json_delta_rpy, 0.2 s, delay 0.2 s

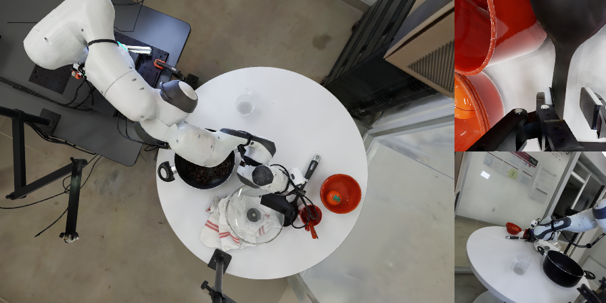R 828 -171 30, 57 0 -82, -82 4 -57, 32. Camera 517 -188 1333, -2 5 -100, 93 37 0

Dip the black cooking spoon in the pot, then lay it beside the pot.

{"arm": {"position": {"x": 0.0, "y": 0.2, "z": -1.0}, "rotation": {"roll": -0.2, "pitch": 0.3, "yaw": 0.2}}}
